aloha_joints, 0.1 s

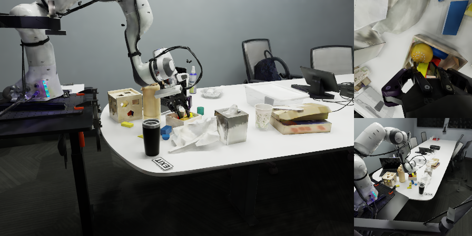R joints -16 55 0 -104 -80 178 11, 627 -85 63, 33 -10 -94, -73 60 -32, 44. Camera 231 -1378 559, 25 90 -35, 96 -27 0
[-0.272, 0.953, -0.001, -1.822, -1.389, 3.115, 0.184, 0.50]

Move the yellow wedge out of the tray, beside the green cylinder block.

[-0.280, 0.957, 0.002, -1.818, -1.385, 3.116, 0.171, 0.51]
